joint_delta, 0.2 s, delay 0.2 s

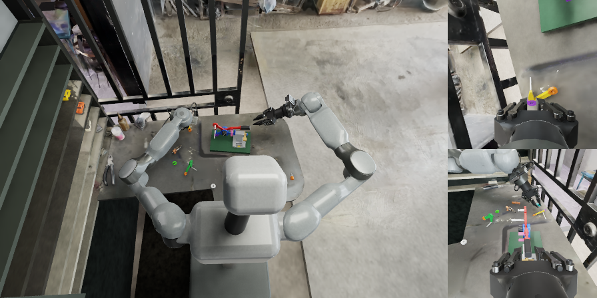R joints 39 33 -68 75 60 -18 -70, 571 -141 228, 9 78 -62, 99 -11 0, 28. L joints -8 -51 35 -79 31 23 68, 696 234 74, 54 -1 -84, -82 19 -53, 20. Camera -184 39 1283, 49 -1 -87, -2 -100 0

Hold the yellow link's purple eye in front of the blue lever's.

R500500499500501501500501 L495490502521503508506499
